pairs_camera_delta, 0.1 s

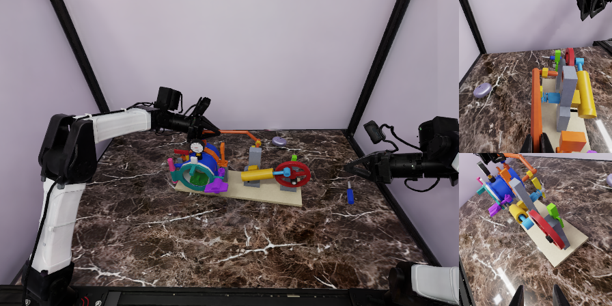R 320 36 591, -74 7 67, 66 -15 74, 24. L -42 -70 752, 97 22 12, -6 66 -75, 9. Camera 634, -2 -76 -65

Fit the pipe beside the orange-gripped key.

R: position x=+0 y=+0 z=+0 rotation rx=-0.1 ry=+0.1 rz=+0.0 grip=-1 | L: position x=+0 y=+3 z=+4 rotation rx=-0.4 ry=+0.2 rz=+0.2 grip=-9
